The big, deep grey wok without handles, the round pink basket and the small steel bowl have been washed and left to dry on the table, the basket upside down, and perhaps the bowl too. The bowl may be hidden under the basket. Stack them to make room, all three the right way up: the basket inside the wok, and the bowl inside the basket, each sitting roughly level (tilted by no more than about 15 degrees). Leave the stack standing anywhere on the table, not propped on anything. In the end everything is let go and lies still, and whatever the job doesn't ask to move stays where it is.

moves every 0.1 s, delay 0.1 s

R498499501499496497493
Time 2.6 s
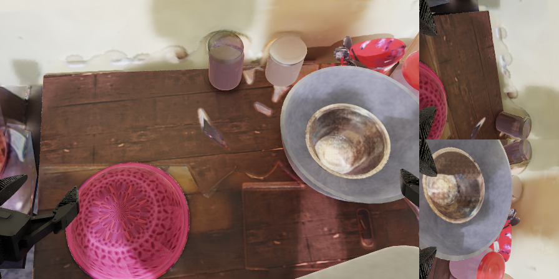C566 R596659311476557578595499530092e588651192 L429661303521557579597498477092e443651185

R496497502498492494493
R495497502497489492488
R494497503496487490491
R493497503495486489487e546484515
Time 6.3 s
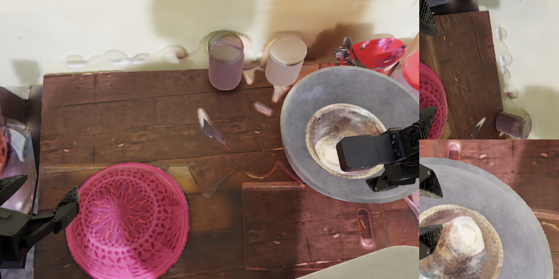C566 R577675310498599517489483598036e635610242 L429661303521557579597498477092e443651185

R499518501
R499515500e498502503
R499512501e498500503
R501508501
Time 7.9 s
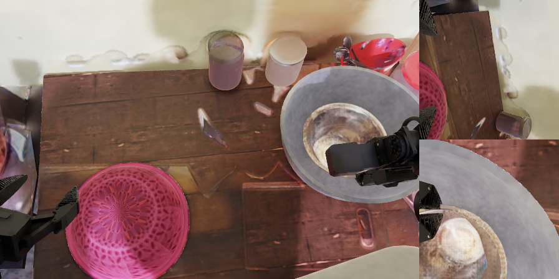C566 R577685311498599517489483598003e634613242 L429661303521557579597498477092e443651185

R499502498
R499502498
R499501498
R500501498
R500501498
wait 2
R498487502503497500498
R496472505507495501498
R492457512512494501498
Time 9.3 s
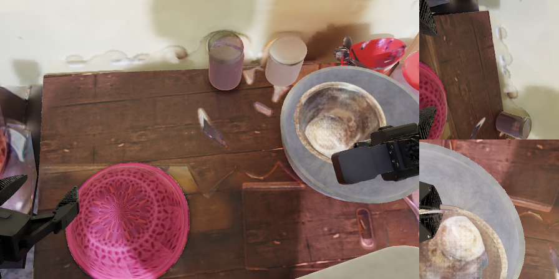C566 R568663315491593535473464589002e636607242 L429661303521557579597498477092e443651185

R463451525518489503498
R461464521514489502498
R464477517511491502498
R466483517509492502498e484515514
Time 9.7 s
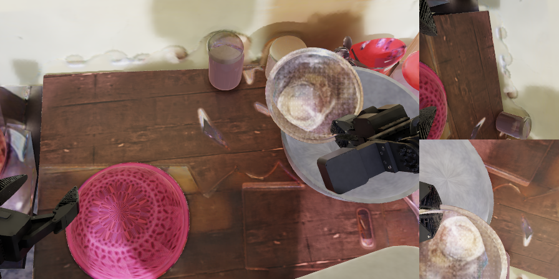C566 R555652321483587547462450578002e634608246 L429661303521557579597498477092e443651185

R479486514507495501498e489511509
R480495513505496501498
R474502515504494500498
R467505515503493500498
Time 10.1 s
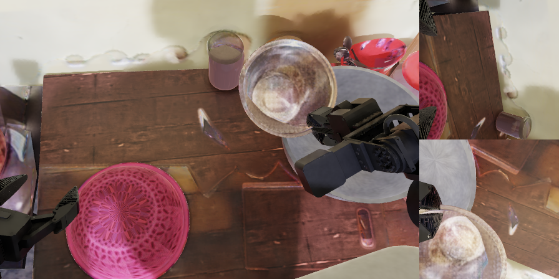C566 R542652324477584549454446571002e628614252 L429661303521557579597498477092e443651185

R479499513503496501498
R483506512501497500498
R482515514500497499498
R477520513498496499498
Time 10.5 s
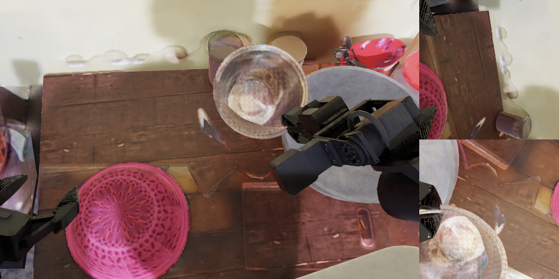C566 R534657327475585546449448569002e622617256 L429661303521557579597498477092e443651185

R486510511
R490511511499498499498
R489520511497498498498
R487526511495498498498
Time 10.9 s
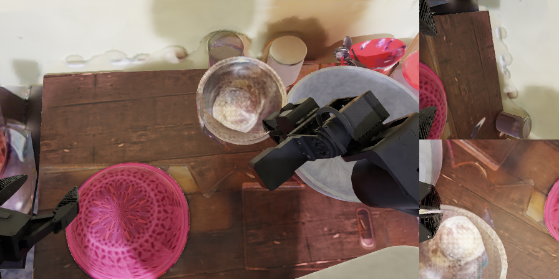C566 R527668328475589538444455569002e616620260 L429661303521557579597498477092e443651185

R491514510
R495513511498500499498
R495517511497499499498
R495518510497500498498e486507504
